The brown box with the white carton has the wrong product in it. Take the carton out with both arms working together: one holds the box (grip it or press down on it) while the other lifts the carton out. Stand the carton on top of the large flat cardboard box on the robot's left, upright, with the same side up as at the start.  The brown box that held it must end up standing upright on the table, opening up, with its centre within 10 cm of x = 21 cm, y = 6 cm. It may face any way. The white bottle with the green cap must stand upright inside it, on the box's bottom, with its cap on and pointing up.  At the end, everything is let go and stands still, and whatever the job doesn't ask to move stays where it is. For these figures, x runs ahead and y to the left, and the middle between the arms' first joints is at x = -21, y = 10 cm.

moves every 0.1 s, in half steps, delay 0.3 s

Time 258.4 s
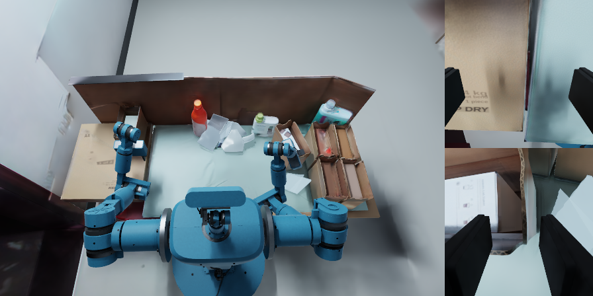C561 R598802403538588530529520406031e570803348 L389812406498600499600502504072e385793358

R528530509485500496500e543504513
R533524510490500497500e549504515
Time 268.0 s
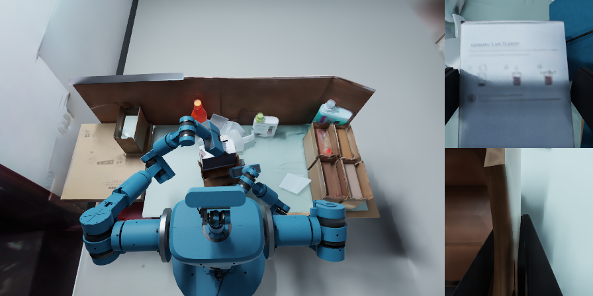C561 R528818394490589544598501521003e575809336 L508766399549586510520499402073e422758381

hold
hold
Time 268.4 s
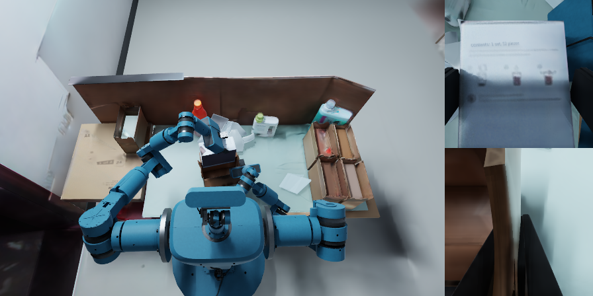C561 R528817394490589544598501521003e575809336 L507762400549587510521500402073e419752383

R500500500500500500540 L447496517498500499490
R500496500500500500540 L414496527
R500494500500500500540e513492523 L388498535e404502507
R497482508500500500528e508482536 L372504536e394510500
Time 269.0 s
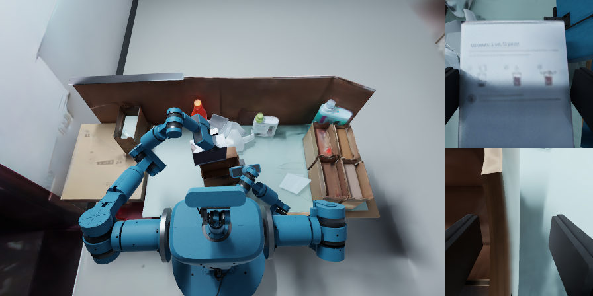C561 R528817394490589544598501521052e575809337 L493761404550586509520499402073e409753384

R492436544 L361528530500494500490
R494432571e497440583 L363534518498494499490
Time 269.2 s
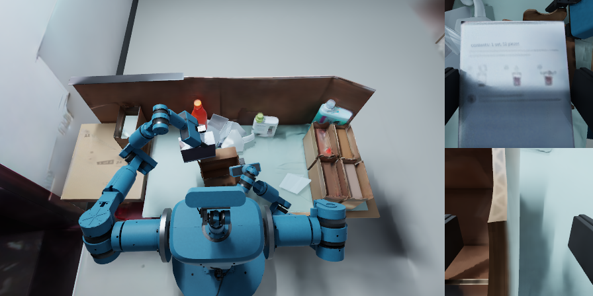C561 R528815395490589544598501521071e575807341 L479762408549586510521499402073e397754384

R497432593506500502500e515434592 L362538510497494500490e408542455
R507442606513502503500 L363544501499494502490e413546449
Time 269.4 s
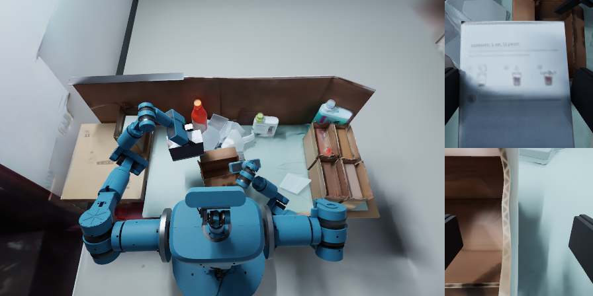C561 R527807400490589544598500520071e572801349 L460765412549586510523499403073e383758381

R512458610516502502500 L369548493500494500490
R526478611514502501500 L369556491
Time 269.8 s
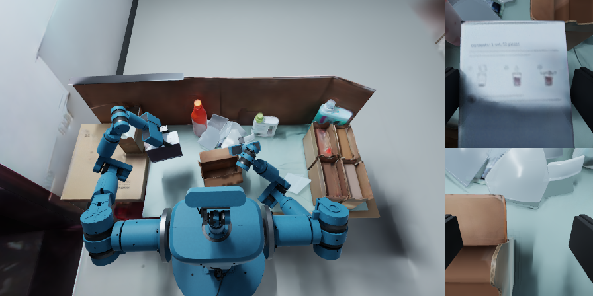C561 R527796418489586549598501520071e575792362 L435773413549586511525498403073e365766372

R573498596510502500500 L371564485497494500490
R572498580507502500500 L378556482498496499490
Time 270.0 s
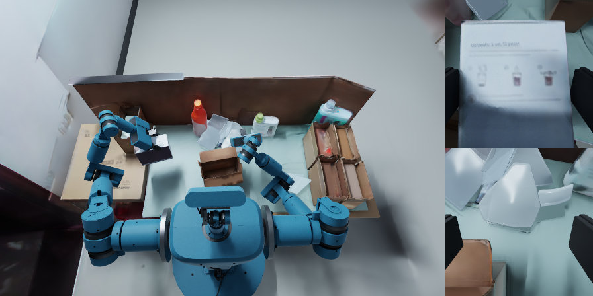C561 R530794433488583554598501520071e583788367 L417780412549586512527498404073e353771362

R573498566507502500500 L380550479499494502490e453524429
R569500555507502500500 L397540477e466520439
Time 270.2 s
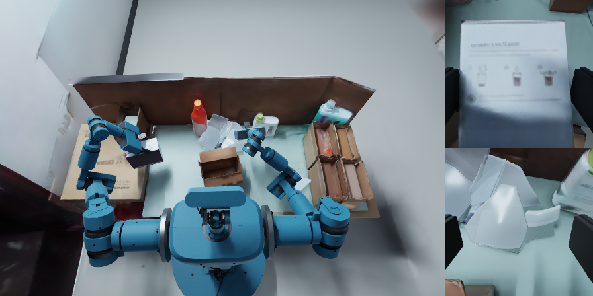C561 R538794444488581558598501520071e590786370 L404787410549586512528498404073e345775353

R563500546 L411532475
R553500536e524502498 L433536482
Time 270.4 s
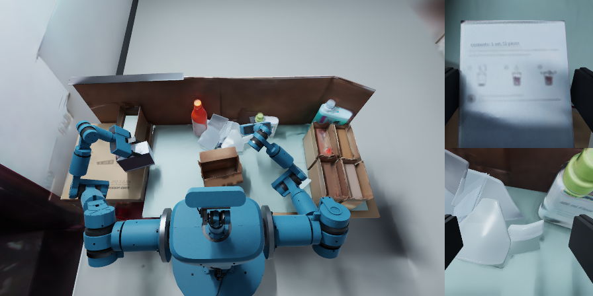C561 R545794451488579560598501519071e596786370 L390792408549586513529498404073e340777345

R545500530503502500500e521504496 L454542488
R534500521 L476540492
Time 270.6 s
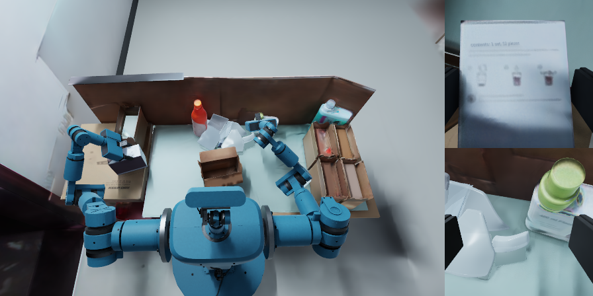C561 R550794455488578561598500519071e600785370 L383795406548587513530498405073e337778341

R531502516502500501500 L491534496
R516500509 L498518496
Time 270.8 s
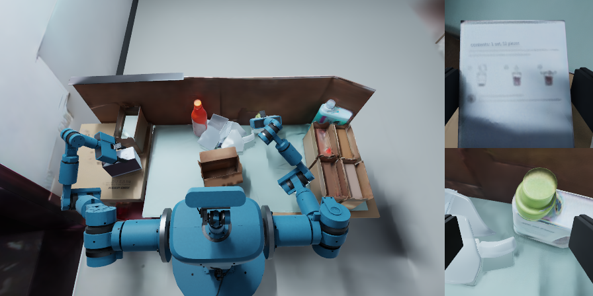C561 R556794459488578562598500518071e603785371 L377799404548587513530498405073e334779336

R504500501 L501504498
hold
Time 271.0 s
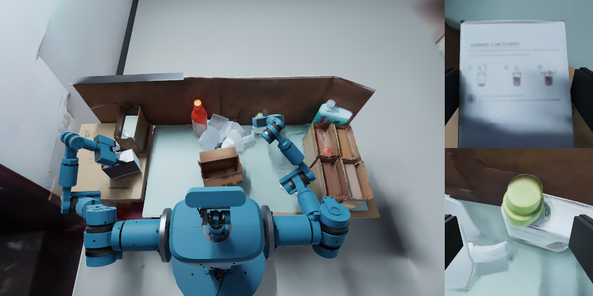C561 R559794461488577563598500518071e605785370 L375803404548587513530498405073e334781333

hold
R498510509 L500502500504498485509
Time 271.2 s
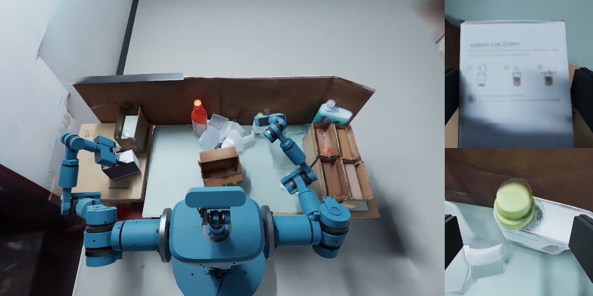C561 R561793462488577563598501518071e606785370 L374804403548587513530498405073e334781333

R497522518500498500500 L500502500509498472500
R495530524 L500502500514498455500
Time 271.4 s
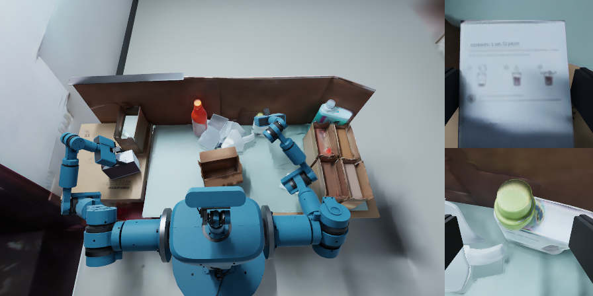C561 R561793462488577563598501518071e606785370 L374804403548587513530498405073e334782332

R494538528500496500500 L500498500518496441500
R494538528 L497498498519496436500
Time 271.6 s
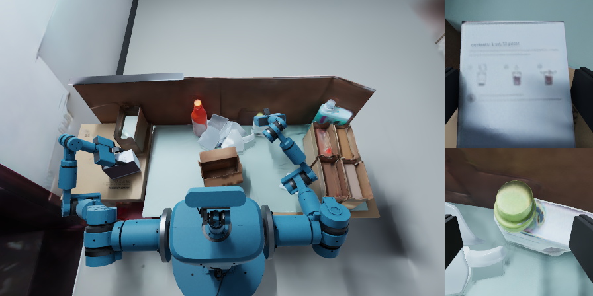C561 R560795463488577563598501518071e606785370 L374804404554583516531498405074e335783330

R493534525498496499500 L498498499520496435500
R494528521e511490506 L498500499515496444500
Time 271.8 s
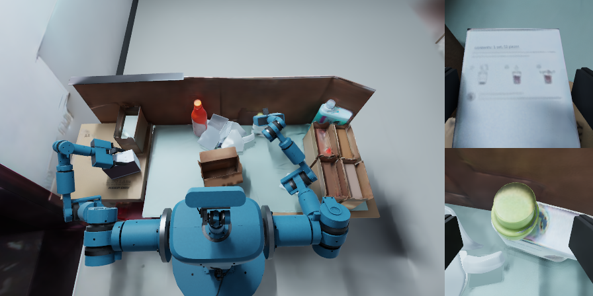C561 R560798466487576563598501520071e606786370 L374804404569569521531498405075e337788325

R498524519e515490507 L497498500512498454500
R499518514500498500500 L499496502510498467500e529516512
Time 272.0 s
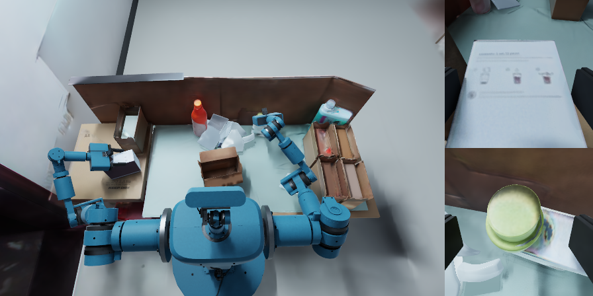C561 R559802469486577563598501521071e606786370 L374803404584548526531498405075e340793322

R497514510 L500496503508498476500e523512513
R501508506 L500490503507500478500
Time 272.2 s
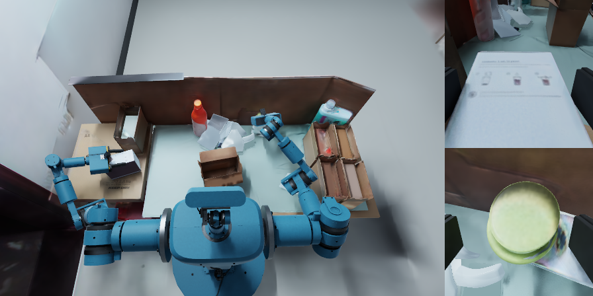C561 R558806471485577562597501523071e606785370 L374803404591529529531498405075e344796321

L497488500506500479500
L500494500501500488500
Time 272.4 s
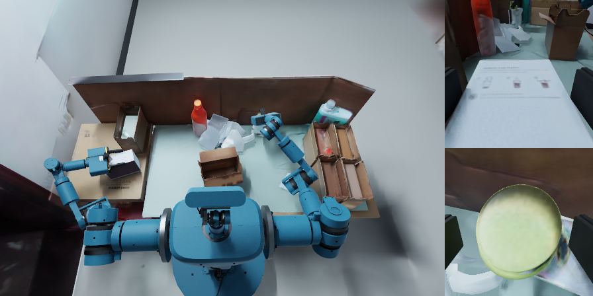C561 R558807473485577562597501523071e607785370 L373802404594517531531499405075e346798322

Re510494503
Re510494503 L501504498
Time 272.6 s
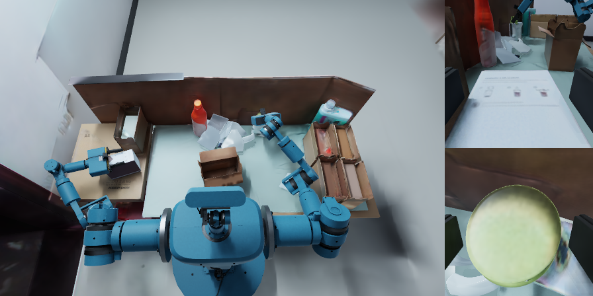C561 R558808473485577562597501523071e607785370 L373800404595508531531499405073e348798323

L501504498
hold
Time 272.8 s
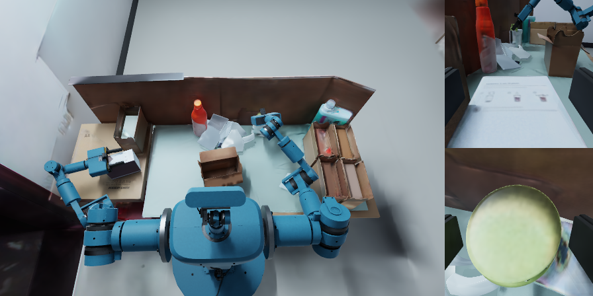C561 R558808473485577562597501523071e607784371 L373799404595505531531499405072e348798324

hold
L500504500
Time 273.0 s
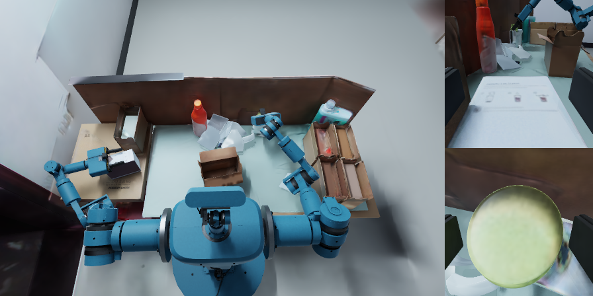C561 R558808473485577562597501523071e608784371 L373799404595505531531499405072e348798324

L500504500
L503504500
L501504498
R500500500500500500460 L501504498
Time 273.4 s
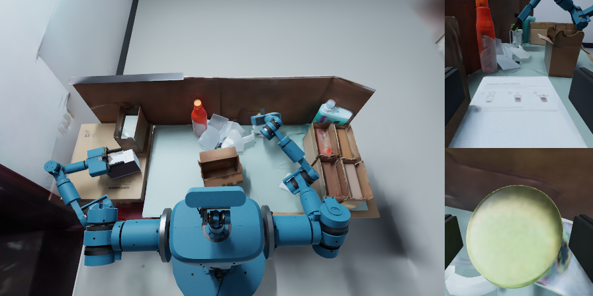C561 R558808473485577562597501523071e608784371 L373799404595504531531499405072e348798324

R500500500500500500460 L501504498
R500500500500500500460 L501504498
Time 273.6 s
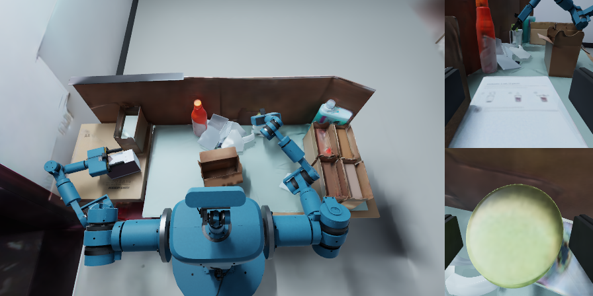C561 R558808473485577562597501523071e608784371 L373799404595505531531499405072e348798324

R500500500500500500460 L502504501
R500500500500500500460 L500504500
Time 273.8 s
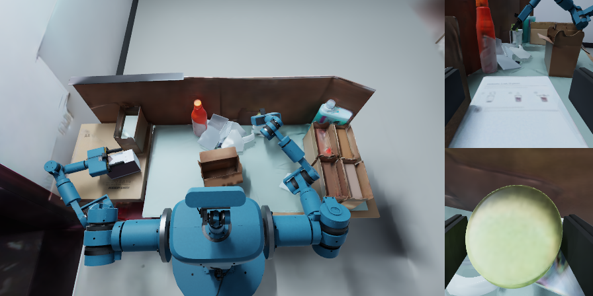C561 R558808473485577562597501523055e608784371 L373799404595505531531499405072e348798323

R500500500500500500460 L501504498
R502478501 L501484498
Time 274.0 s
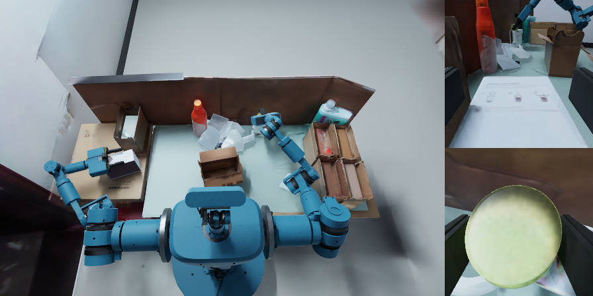C561 R558808473485577562597501523051e608784371 L373799404595505531531499405072e348798323

R503456502 L501462498
R503424502 L494442498498500506500
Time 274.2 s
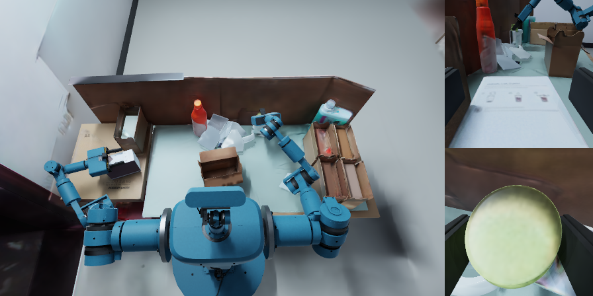C561 R558808473485577562597501523051e608784371 L373799404595505531531499405072e348798324

R503396502 L485428496497500513500
R501378488 L480440493495500519500
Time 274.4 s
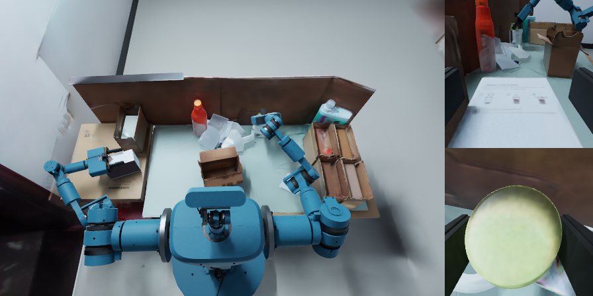C561 R558806473485578561597501522051e608782372 L373797404595505531531497405072e348798323

R501370473503496500490 L476458492493500522500
R467396455503492500490 L479472494495500519500
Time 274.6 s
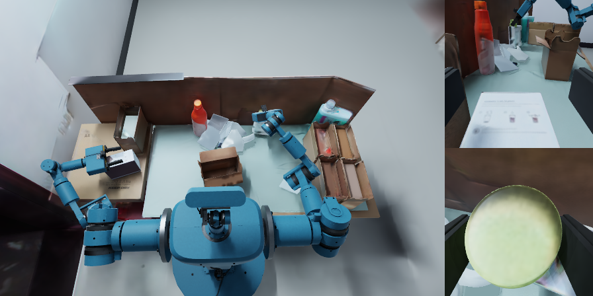C561 R559797473485578560598501522051e608778375 L373791403595508530531496405072e346797323

R433424439503490500490 L484480495497500513500
R400450444502490501490e422490511 L492490497498502506500
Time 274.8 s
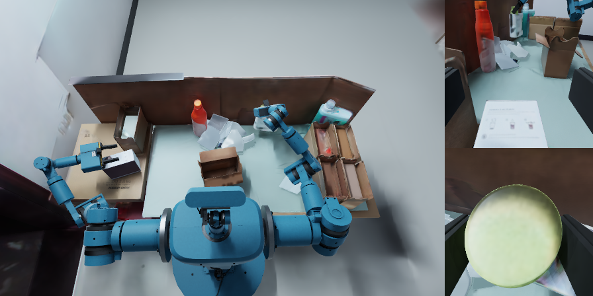C561 R559784470485578560597501523051e608772379 L370785402594516530531497405072e342794323

R380466456502490501490e400494506
R369476458502490501490 Le508504506
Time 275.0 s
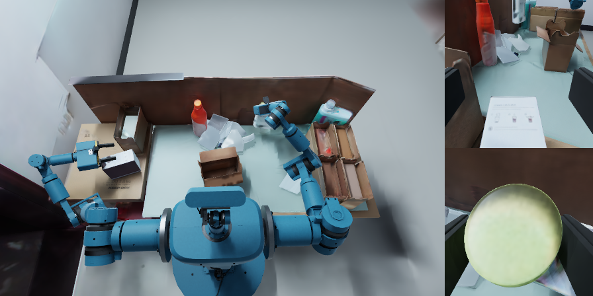C561 R555774465484578561597500525051e605768381 L368782402593522530532497405072e339791323

R369480458501490498490 Le508504506
R371484455500488500490
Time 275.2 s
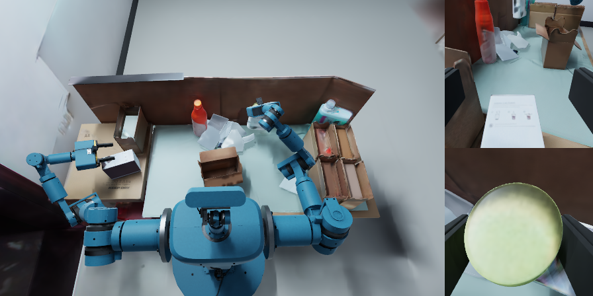C561 R540769458481578560596501529051e594767382 L368781401592524529531497405072e338790324

R372484450500488500490
R381488442501488498490e414486484
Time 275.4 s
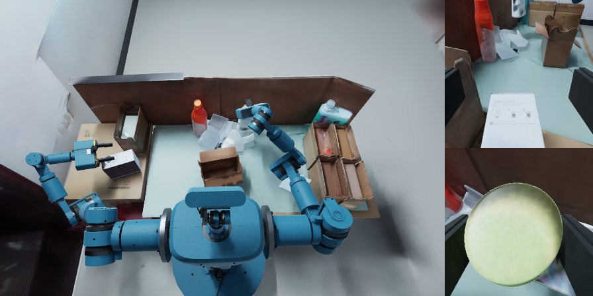C561 R530768455480578560595501531051e587766382 L367781401592525529531498405072e338790324

R384488434501488498490e417490480
R406490408500486500490
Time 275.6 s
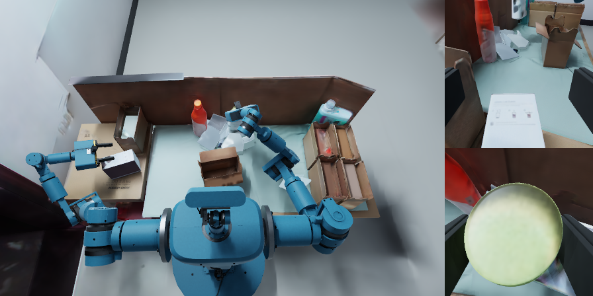C561 R516766450477578559594501535051e578763382 L367781401592525529531498405072e338790324

R431488387502484501490
R455492378500486500490
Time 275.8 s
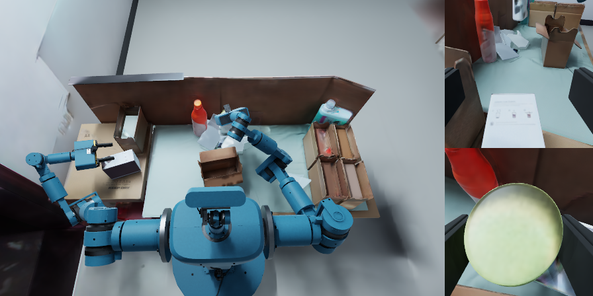C561 R504765443475578558592501539051e569762380 L367781401592525529531498405072e338790324

R469494373500488500490
R487504372502492501490
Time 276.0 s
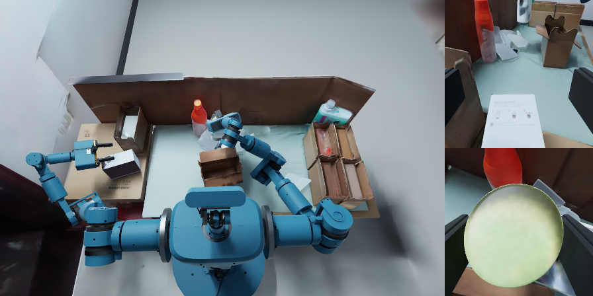C561 R495764432472578557590501543051e563762378 L368781401592525529531498405072e338790324

R501510373
R505554408
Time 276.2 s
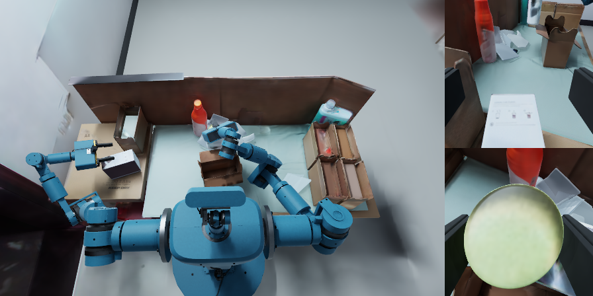C561 R491763418470578555588501547051e559764376 L368781401592525529531498405072e339790324

R508594443
R507616470
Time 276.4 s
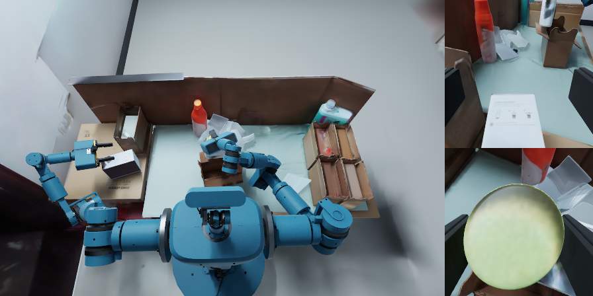C561 R490764404469577555588501548051e558765375 L368781401592525529531498405072e339790324

R502616491
R504604498
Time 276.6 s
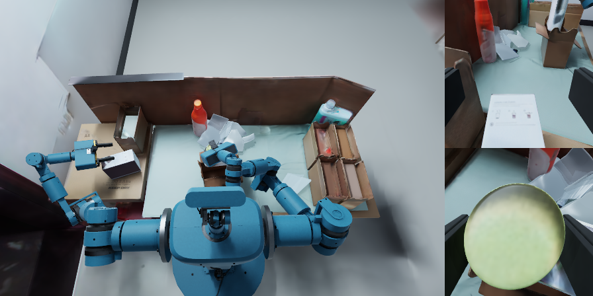C561 R490771396468577556587501549051e559769373 L368781401592525529531498405072e339790324

R506592499
R504574501
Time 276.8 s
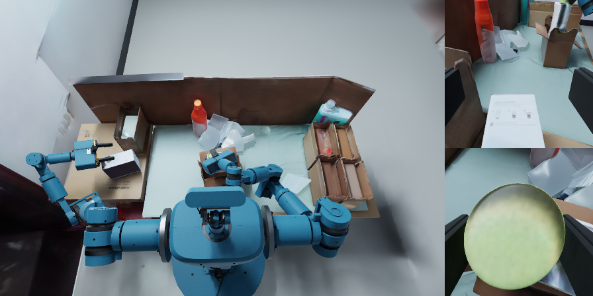C561 R490783393468577555587501549051e564778369 L368781401592525529531498405072e339790324

R503560500
R503542500
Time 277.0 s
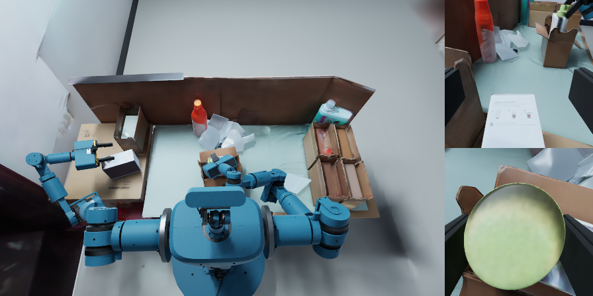C561 R491796393468577555587501549051e570785366 L368781401592525529531498405072e339790324

R503530500
R500514500
